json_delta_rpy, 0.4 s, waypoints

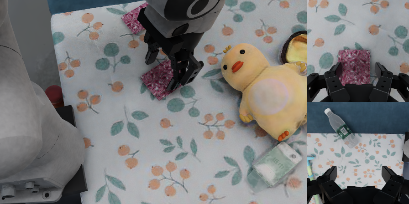R 327 -260 316, 1 0 -100, -100 2 -1, 85. L 253 363 21, -35 -16 -92, -39 92 -1, 65. Camera 153 -8 769, 8 38 -92, 97 -23 -1

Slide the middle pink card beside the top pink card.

{"left": {"position": {"x": -0.7, "y": 1.4, "z": -0.5}, "rotation": {"roll": 0.3, "pitch": 0.1, "yaw": -0.4}, "grip": 0.47}}
